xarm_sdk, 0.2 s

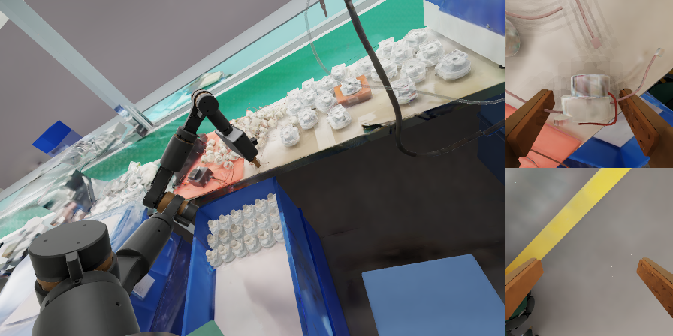R 358 -433 -393, 25 -3 -97, 0 -100 4, 72. L 544 661 23, 0 -1 -100, -14 -99 1, 46. Base. Head 53 58. Camera 332 36 511, 24 76 -61, 61 -60 -51
right.set_servo_cartesian([358.0, -432.7, -392.9, 177.9, -14.2, 0.8])
right.set_gripper_position(849)
left.set_servo_cartesian([544.5, 661.5, 22.5, 179.5, 0.0, -8.2])
left.set_gripper_position(546)
base.move(0.0, 0.0, 0.0)
head.move(52.7, 58.4)

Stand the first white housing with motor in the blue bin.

right.set_servo_cartesian([358.2, -432.5, -392.9, 177.9, -14.1, 0.8])
left.set_servo_cartesian([541.8, 661.6, 22.5, 179.7, 3.0, -8.1])
left.set_gripper_position(540)
base.move(0.0, 0.0, 0.1)
